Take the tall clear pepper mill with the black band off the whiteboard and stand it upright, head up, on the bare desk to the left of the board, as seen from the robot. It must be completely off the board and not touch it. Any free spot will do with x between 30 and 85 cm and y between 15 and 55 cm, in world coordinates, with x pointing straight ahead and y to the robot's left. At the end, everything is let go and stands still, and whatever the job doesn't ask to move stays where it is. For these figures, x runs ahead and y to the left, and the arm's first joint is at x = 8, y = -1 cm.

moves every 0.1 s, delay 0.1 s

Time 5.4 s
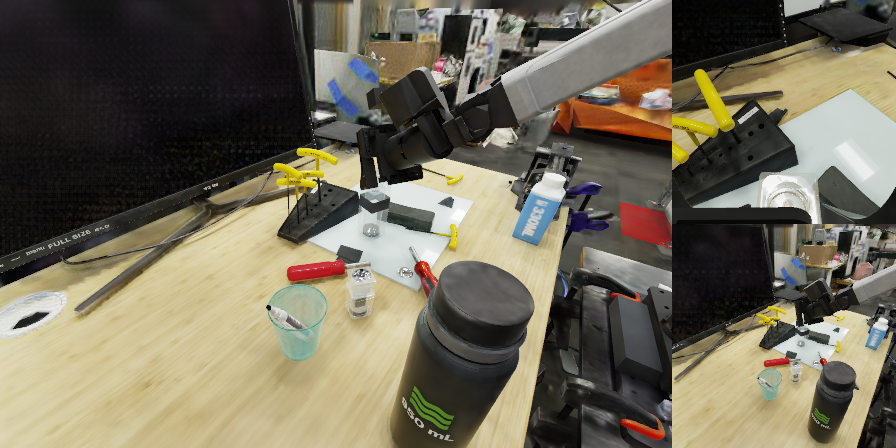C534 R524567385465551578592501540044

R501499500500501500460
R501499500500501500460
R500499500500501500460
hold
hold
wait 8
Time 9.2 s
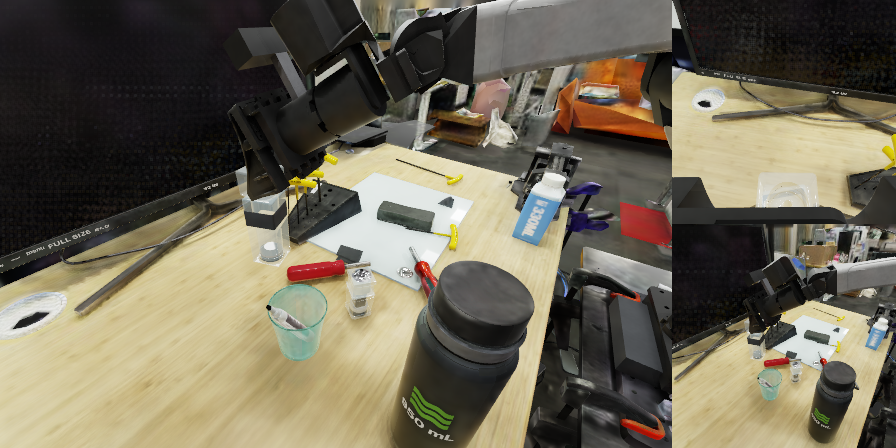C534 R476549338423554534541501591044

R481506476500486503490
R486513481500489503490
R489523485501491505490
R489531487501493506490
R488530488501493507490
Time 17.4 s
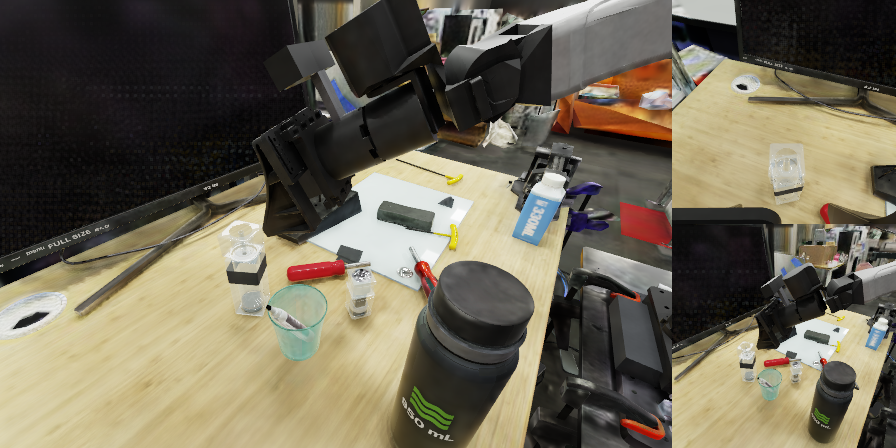C534 R487551327417551523528502596075

R500504500
R500502500
hold
hold
hold
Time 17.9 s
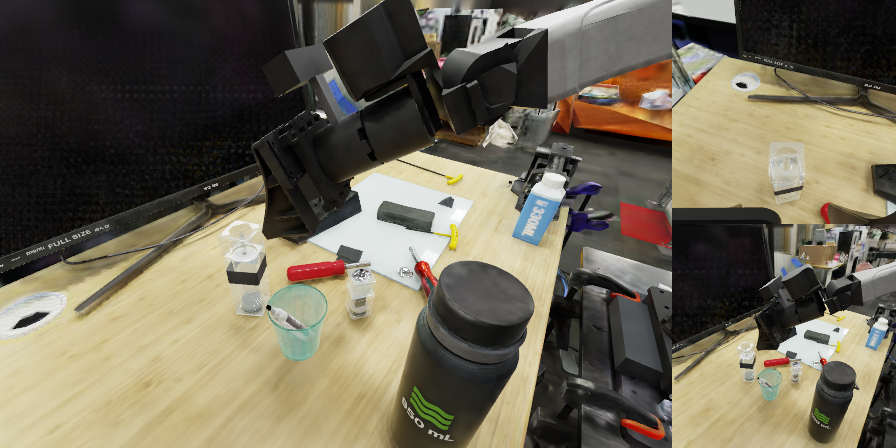C534 R487551327418552523528502596075

hold
hold
hold
hold
hold
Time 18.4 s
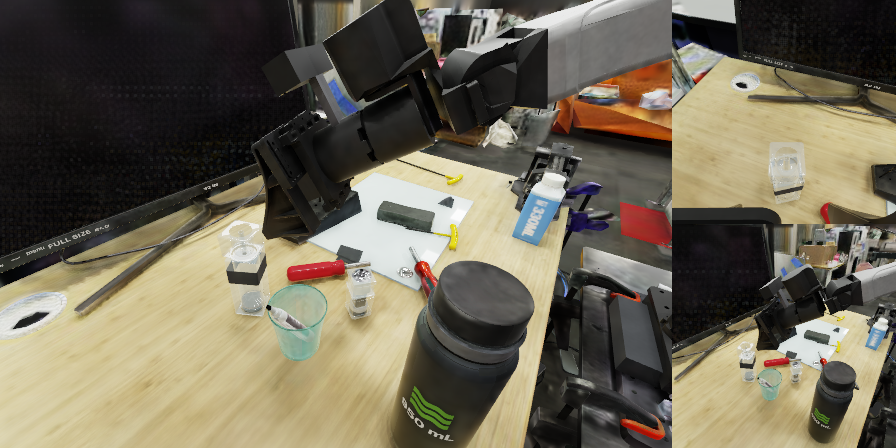C534 R487551327418552523528502596075

hold
hold
hold
hold
hold
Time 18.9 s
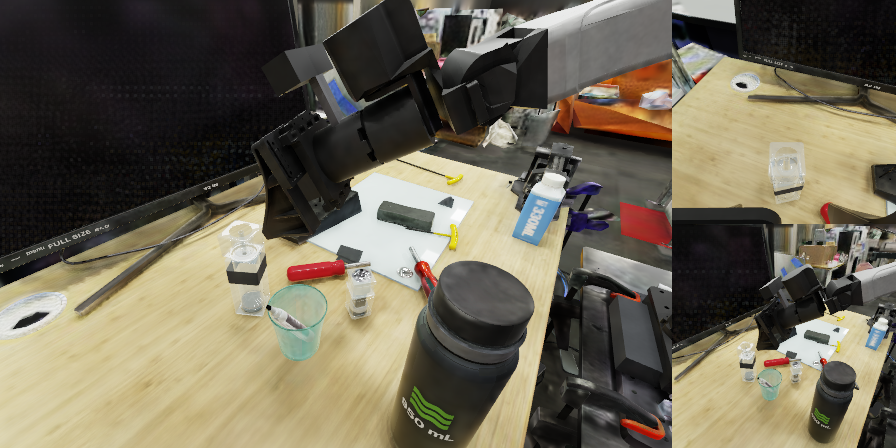C534 R487551327418552523528502596075

done
